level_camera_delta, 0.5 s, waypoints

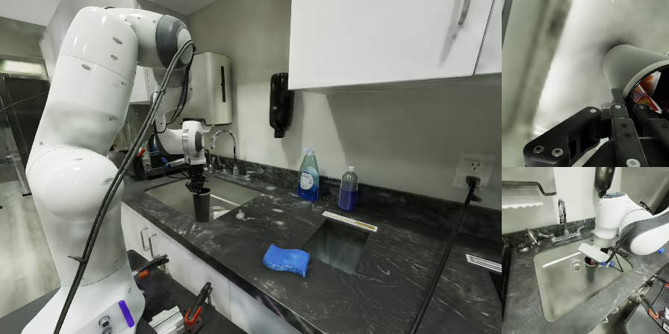R -259 389 872, -1 100 -4, 31 4 95, 6. Camera 400, 0 27 96, 100 1 0

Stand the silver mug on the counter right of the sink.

R534331445506483500494
